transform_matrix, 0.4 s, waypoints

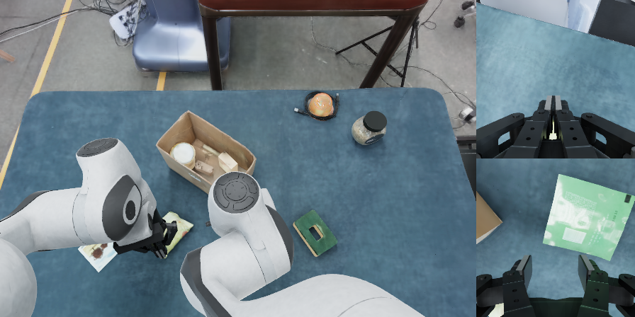R 371 1 110, -2 6 -100, -94 -34 -1, 46. L 323 166 113, -43 -16 -89, -32 95 -2, 1. Camera 247 -25 866, 39 1 -92, 1 -100 0
right matrix: 0.338 -0.941 -0.016 0.371 -0.939 -0.339 0.060 0.001 -0.062 -0.005 -0.998 0.110; gripper: 0.046
left matrix: -0.842 -0.324 -0.432 0.323 -0.280 0.946 -0.163 0.166 0.462 -0.016 -0.887 0.113; gripper: 0.001

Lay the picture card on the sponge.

right matrix: 0.591 -0.807 -0.015 0.408 -0.806 -0.591 0.023 0.153 -0.028 -0.002 -1.000 0.100; gripper: 0.047
left matrix: -0.705 -0.611 -0.359 0.303 -0.541 0.791 -0.285 0.320 0.458 -0.006 -0.889 0.105; gripper: 0.000
